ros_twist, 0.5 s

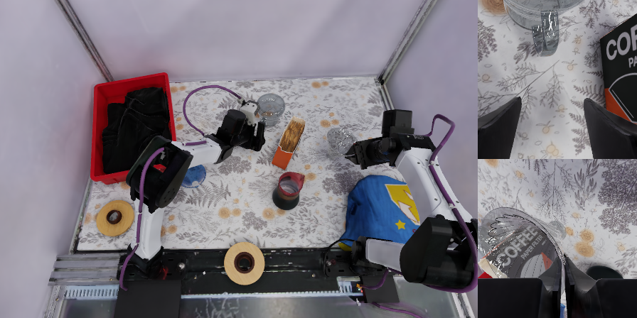R 299 -305 144, 45 1 -89, -88 -17 -45, 5. L 432 -21 54, 62 -57 -54, -54 -81 23, 66. Camera -110 27 892, 48 1 -88, -1 -100 -2

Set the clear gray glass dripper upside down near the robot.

right_twist: {linear: {x: -0.012, y: 0.080, z: 0.117}, angular: {x: 0.64, y: 0.14, z: -0.01}}
right_gripper: {position: 0.000}
left_twist: {linear: {x: -0.084, y: 0.030, z: 0.156}, angular: {x: -0.62, y: -0.17, z: -0.08}}
left_gripper: {position: 0.066}
